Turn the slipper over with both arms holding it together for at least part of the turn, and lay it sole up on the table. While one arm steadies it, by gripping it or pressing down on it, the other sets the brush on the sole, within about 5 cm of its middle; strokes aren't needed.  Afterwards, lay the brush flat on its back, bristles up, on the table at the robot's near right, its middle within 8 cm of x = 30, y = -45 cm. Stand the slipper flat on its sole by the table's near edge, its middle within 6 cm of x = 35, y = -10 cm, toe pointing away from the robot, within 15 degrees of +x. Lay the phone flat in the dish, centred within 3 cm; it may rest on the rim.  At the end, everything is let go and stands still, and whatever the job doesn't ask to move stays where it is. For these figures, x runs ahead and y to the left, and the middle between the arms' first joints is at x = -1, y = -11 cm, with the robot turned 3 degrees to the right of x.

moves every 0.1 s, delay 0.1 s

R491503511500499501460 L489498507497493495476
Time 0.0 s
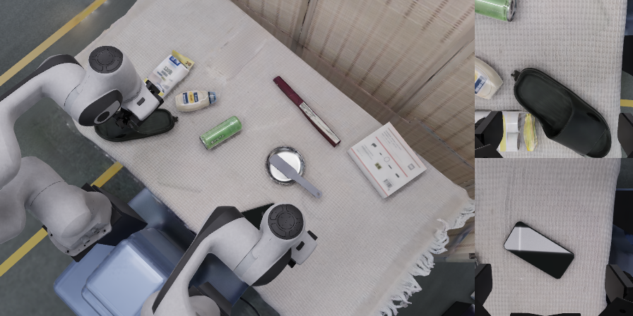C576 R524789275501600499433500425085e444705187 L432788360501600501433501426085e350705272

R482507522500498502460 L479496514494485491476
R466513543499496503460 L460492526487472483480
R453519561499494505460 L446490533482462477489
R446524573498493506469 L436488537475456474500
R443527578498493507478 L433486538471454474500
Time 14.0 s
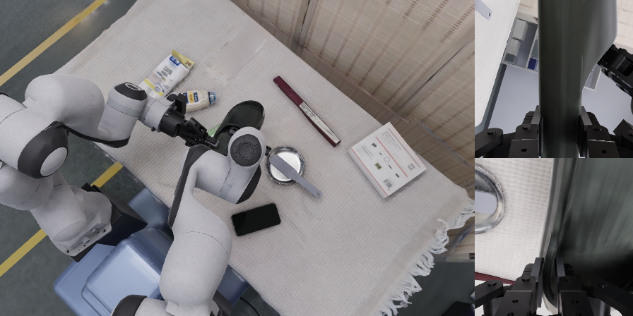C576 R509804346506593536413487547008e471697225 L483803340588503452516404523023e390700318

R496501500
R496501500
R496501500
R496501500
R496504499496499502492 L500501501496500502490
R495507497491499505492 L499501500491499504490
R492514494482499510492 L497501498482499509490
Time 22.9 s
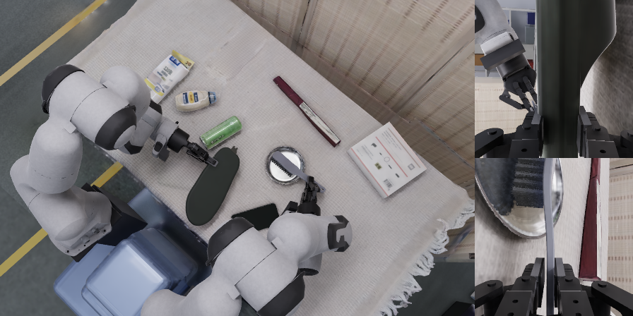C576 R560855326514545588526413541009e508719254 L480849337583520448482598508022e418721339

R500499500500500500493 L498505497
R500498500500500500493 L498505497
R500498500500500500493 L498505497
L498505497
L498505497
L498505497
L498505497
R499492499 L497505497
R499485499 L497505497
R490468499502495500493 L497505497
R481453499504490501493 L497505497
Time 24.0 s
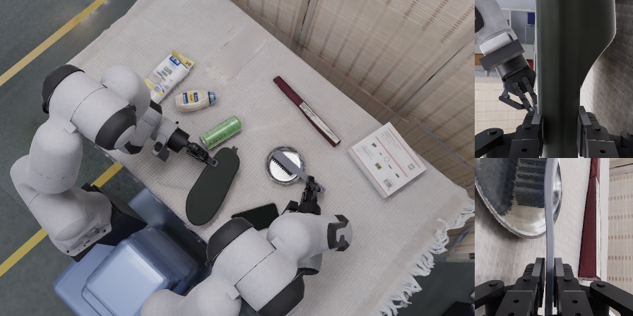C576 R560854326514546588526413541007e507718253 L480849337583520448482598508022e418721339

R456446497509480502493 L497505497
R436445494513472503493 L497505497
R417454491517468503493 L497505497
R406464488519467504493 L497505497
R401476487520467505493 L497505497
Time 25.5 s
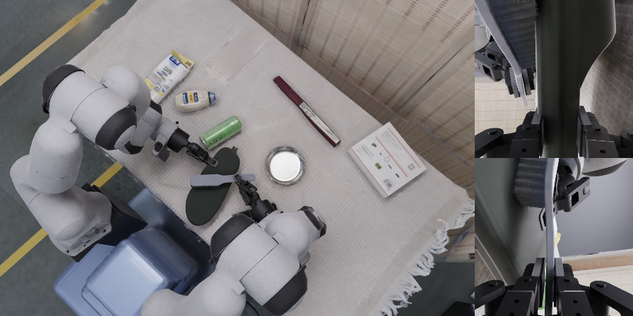C576 R498843326442508581510402517007e510722256 L480849338583520449482598508022e418721339

R498506496505498499493 L497505497
R497505496504499499493 L497504497
R497505495504499499493 L497504497
R497505495504499499493 L497504496
R497505495504499499493 L497504496
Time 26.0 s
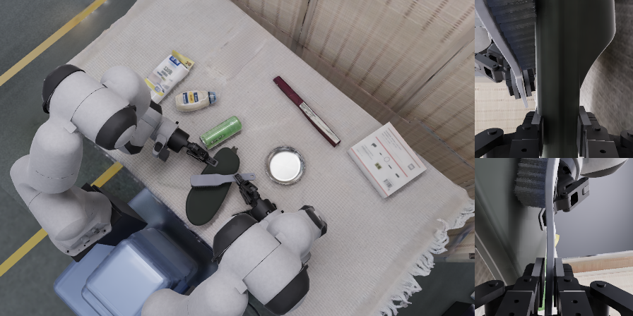C576 R498843326441507580510402516007e511723257 L480849338583520449482598508022e418721339

R497505495504499500493 L497504496
R497505496 L497504496
R497505496 L497504496
R497505497 L497504496
R497504497 L497504496
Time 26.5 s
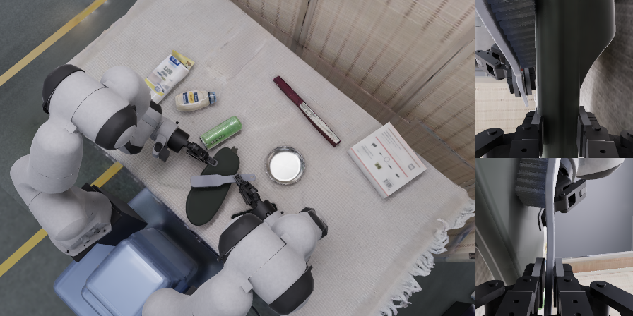C576 R498844325441503581511401512007e514725257 L480849338583520449482598508022e418721339

R497504497 L498504496
R497504497 L498504496
R497504497 L498504496
R497504497 L498504496
R497504497 L498504496
R497504497 L498504496
R497504497 L498504496
R497504497 L498504496
R497504497 L498504496
R498495496 L498504496
R499487495 L498504496
R507471487 L498504496
R516455479 L498504496
R531442464501500494493 L498504496
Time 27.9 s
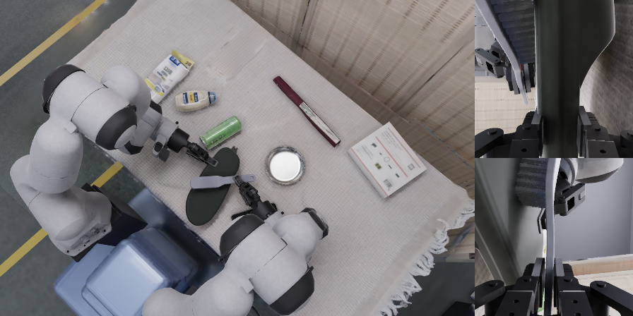C576 R498843324439503579510401511007e514724255 L480849338584520449482598508022e418721339

R543431454504501490493 L497504496
R546429447513499477493 L497501497
R543431445522498465493 L497498497
R535440446531495453493 L497481496
R527448449536492446493 L497463496
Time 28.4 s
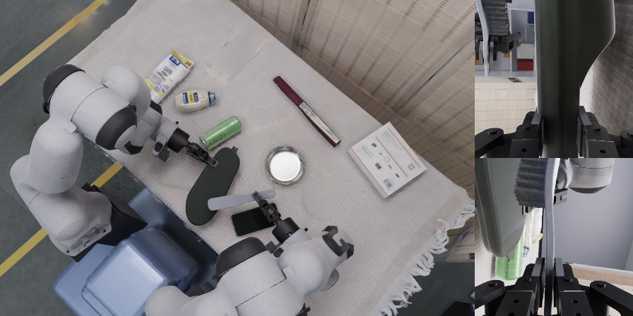C576 R515829306437510577481402498007e510713241 L480849338584520449482598508022e418720339

R522456450539490443493 L497440496506502497490
R520462451540488443493 L497417495511503494490
R519468451541486443493 L497407494525507484490
R519472451541484443493 L494406491537510475490
R519477452542482443493 L492415488548513467490
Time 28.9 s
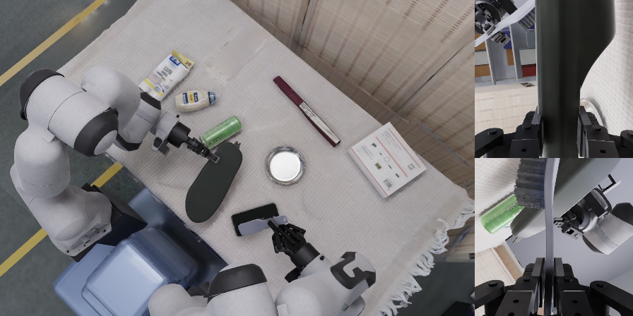C576 R526822286436521574428451452007e505706229 L482834339583520448492597524022e409711332

R519481454542481443493 L490426486554515463490
R518486457542479444493 L490437484557516460490
R516491459542477445493 L491444484558516459490
R515498461542475446493 L492450484558515458490
R514504463542474446493 L493454483559515457490
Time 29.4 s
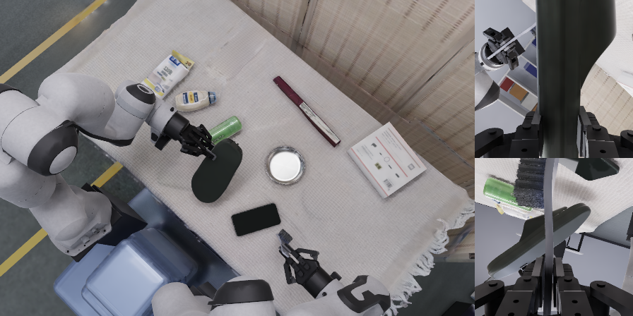C576 R533822267435532569441537428007e505705223 L482813337582518445540551576022e394701319

R513513467542473447493 L493458482559515457490
R513520471541473449493 L494461480559515456490
R510517481530480462493 L493470483541511469490
R509525484528480464493 L494474482541511469490
R509533485528479464493 L494476481545512465490
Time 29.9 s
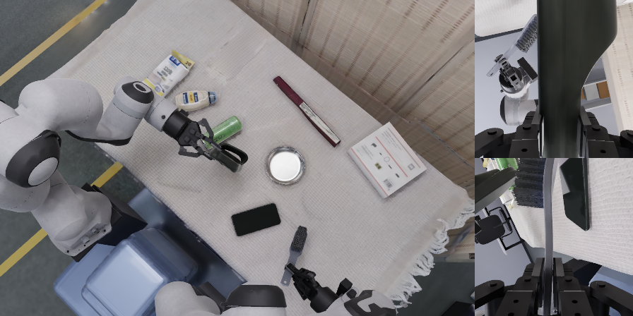C576 R537830254435539565502587450007e510708221 L483804334581516443559469575022e387698314

R508548487523482470493 L495477480552513459490
R508559488517487478493 L496478478555513456490
R506555494510493488493 L495484477554513456490
R506548500505497495493 L494488475553513457490
R508531506502501498493 L485508473543510470490
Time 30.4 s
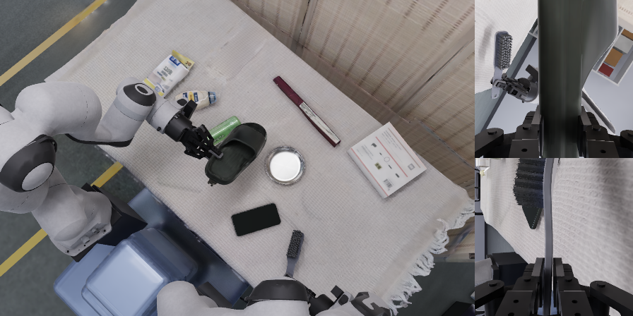C576 R537849246435544562538589476007e521716223 L484802330579515440536410524022e386698312

R511517509500503498493e511510500 L478525470535507481490
R513504509498504495521 L470547469525503495490
R514497508494504492521 L465562468519500505490
R514494506491505490520 L466568471515498510490
R511488507490505489511 L469570474512497512490
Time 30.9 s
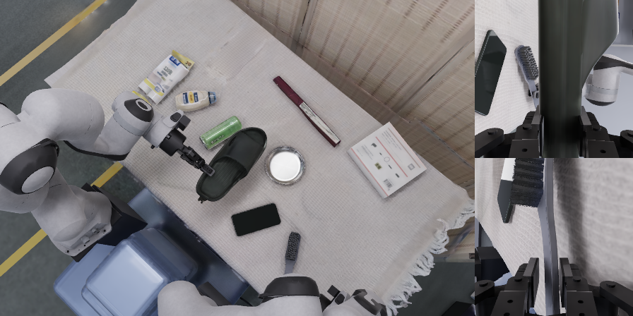C576 R538859246434545560541589478017e528723224 L479815323577526441521403485022e387698311

R511487505487505486500 L478553480509497509490
R513488503485505485500 L485537486506498507490
R515487498483505484500 L493517492503499503490
R516486493482506483500 L497503497
R516485488481506482500 L500496499
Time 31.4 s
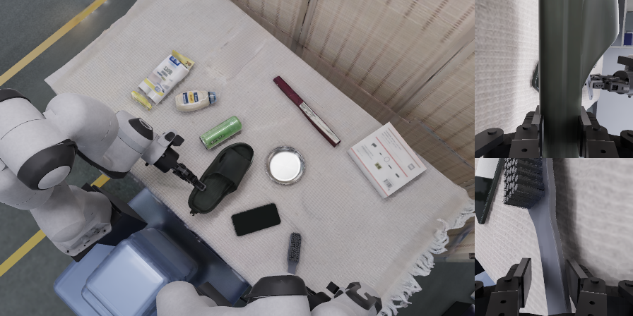C576 R540859245441559554552580470028e521717225 L470837316573542447533409474022e395700315

R516484485481506482500 L501493500
R515484483482506483500 L501492500
R514484484484506484500 L501492500
R511484486488507488500 L501492500
R508484489491507492500 L500492500
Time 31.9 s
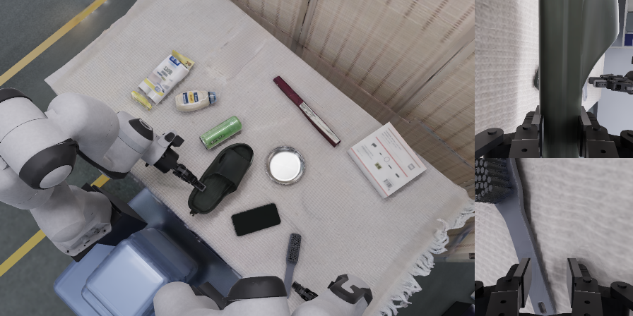C576 R548859238457581539568558455028e511709225 L470838316574542447534409474022e396700315

R503484495495507495500 L500493500
R501485499497507497500 L498495499
R498486504498506498500 L497497499
R497486505498506499500 L496499498
R497486506498506499500 L497500499
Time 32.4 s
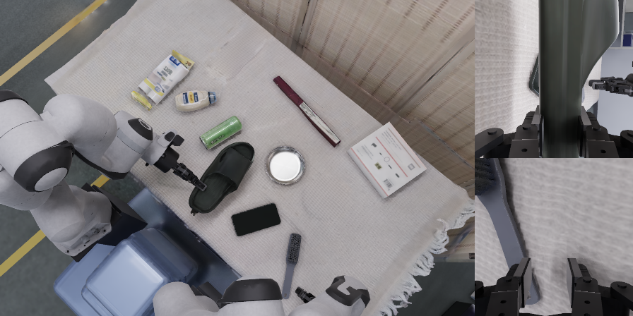C576 R550859234461585536571553453028e508707224 L471836316574542448532409473022e394700314

R498486506498506499500
R498487506499506499500
R500488505499504498500
R501491504500503498500
R502494502
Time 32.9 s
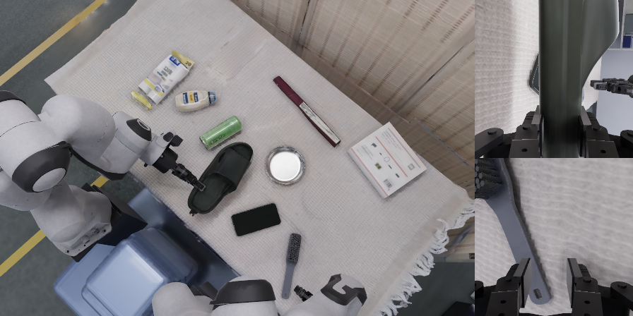C576 R549857235462585535569552449028e505706223 L470836316574542448533409474022e393700313

R502498500
R502501499
R501503499
R501504499
R501504500
R501504500
R501504500
R501504500
R502503500
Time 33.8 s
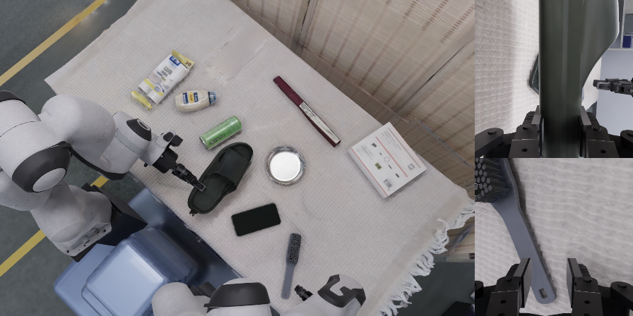C576 R549855236464586536568551448028e503704222 L470836316574542448533409474022e393700313

R502502500
R503501501
R503500501
R502500502
hold
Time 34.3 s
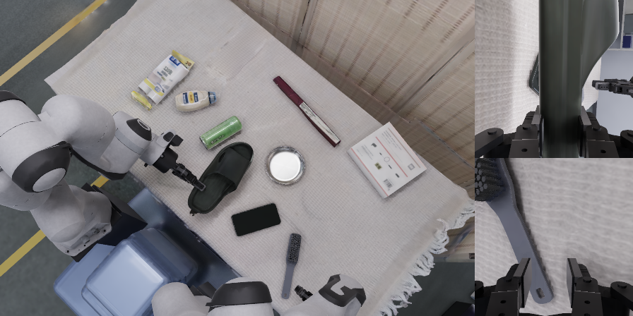C576 R549855235464586536568551447028e503705223 L470836316574542448533409474022e393700313

hold
hold
hold
hold
R502489509497504499540 L500507499
R504479518493507498540 L500513499
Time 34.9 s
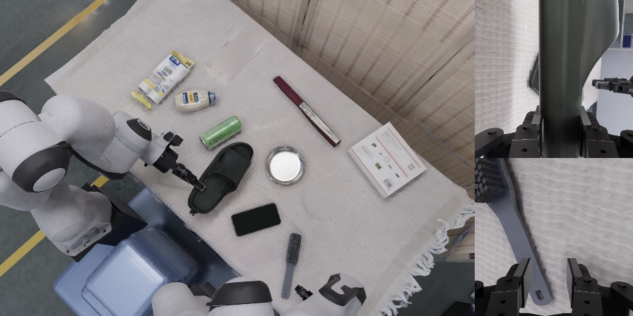C576 R550855236464586536569551448028e504705223 L470836316574542448533409474022e393700314

R502466540487513496540 L500524499500500501490
R498455559482518494540 L501534499
R485457576480520492536 L502538500
R472463584481521490527 L504540499500499500490
R459477582482521489518 L505534499
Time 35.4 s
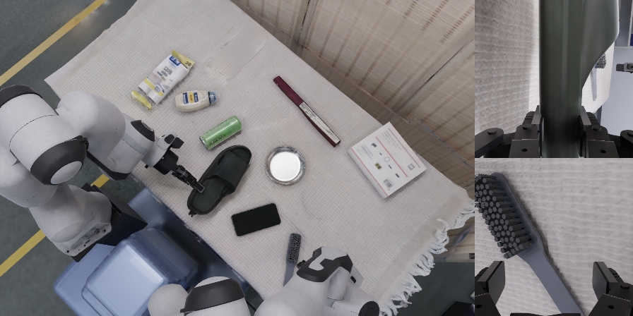C576 R553848250471592527562540432067e494701223 L469843316573544447536410474022e400702318

R451490575483521489509 L506526498
R444503565484521489500 L507518499500499496518
R441511559485521489500 L507512499500499496518
R437518547487520489500 L504511500500498497518
R436523539488520489500 L503510500500498497510
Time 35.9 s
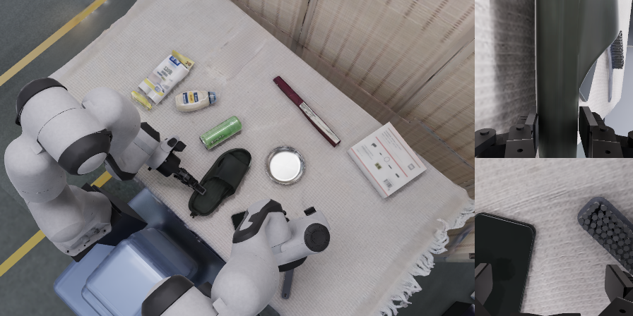C576 R533845284488599510545514412085e482698228 L469853316572545447537411474034e410708324

R446530525490517490500 L499509501500498497500
R457535515493515492500 L495507502500498496500
R476537506496510495500 L485503505499498496500
R490536501498507497500 L476500509499498496500
R499527499500505498500 L466489517499498496500
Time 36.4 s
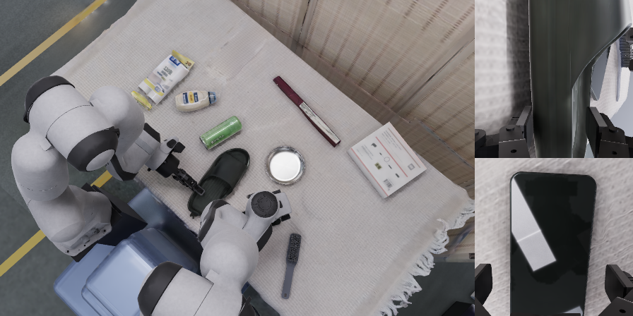C576 R515855293499600500532500405085e482701236 L467857316571546447538411473039e412710327

R503518499500504499500 L459479522499498496500
R504509501500503499500 L461457528500497496500
R504502503 L467436531500497495500
R504499503501502498500 L480430525499497495500
R504498502501502498500 L490431517499497495500
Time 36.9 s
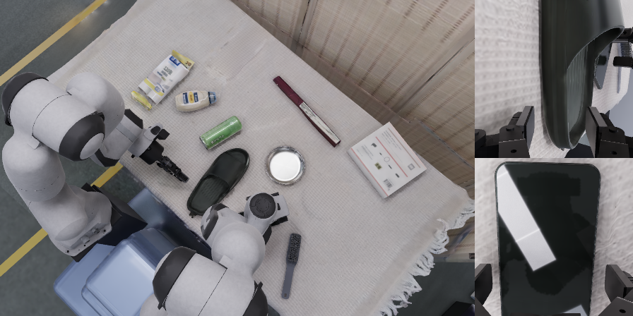C576 R514862292498600499530500405085e487703242 L454851327570547446538412472039e403707328

R503499501 L496449504499497496500
R502499500 L497468494498497497500
L496483490498498498500
L494492490
L494496492
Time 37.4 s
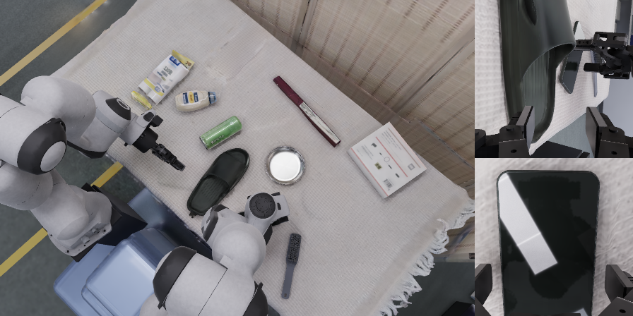C576 R515861293500600500529500404085e487703242 L453837332573545448536410473039e388700319

L495496493
L496495495
L498495497
L499495499
L500497500
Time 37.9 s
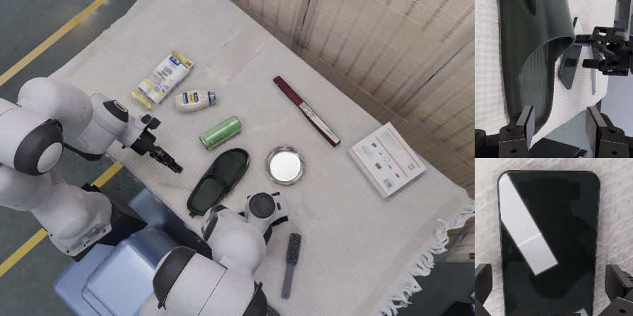C576 R515861293500600500529500404085e487703242 L452836330573544448536410475039e387699318

hold
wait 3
R500501501
R500503501
R500506501
R500510501
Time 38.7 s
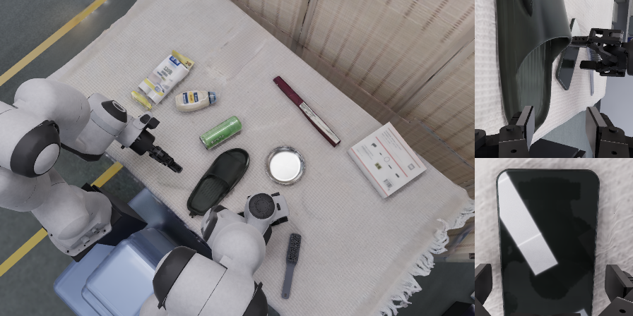C576 R515861293500600500529500404085e487704242 L451835330574544448535410474039e386699317

R499511501
R499512501
R499510501
R500507502
R500505503
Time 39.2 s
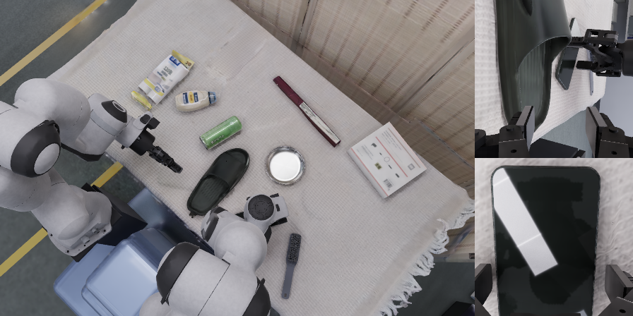C576 R515864292500600500529500404085e489705244 L451835330574543448535410475039e386699317

R501504503
R501503503
R501503503
R501503503
R501503503
R501502503
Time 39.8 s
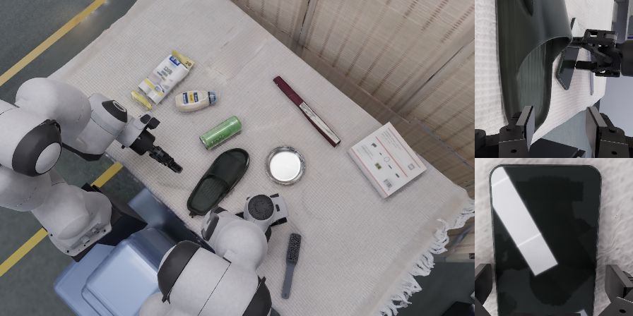C576 R515864293500600500529500404085e489705245 L452836330574543448535410475039e386699317

R501501502
hold
hold
hold
hold
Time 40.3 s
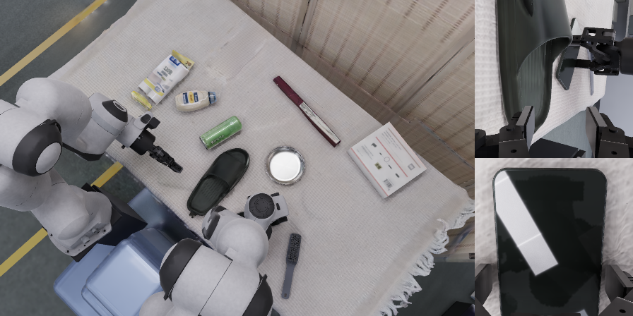C576 R515865293500600500529500404085e490706246 L452836330574543448535410475039e387699317

R500499499500500500460
R500499499500500500460
R500499499500500500460
R499499499500500500460
R499500499500500500460
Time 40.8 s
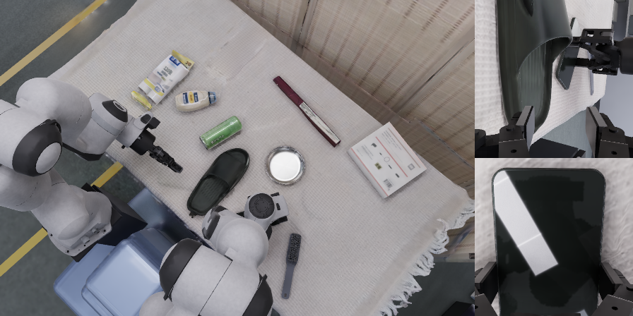C576 R515865293500600500529500404073e490706246 L452836330574543448535410475039e387699317

R499500499500500500460
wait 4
R500493499
R500487499
R506472510
R512458520
R523452542
R534451560
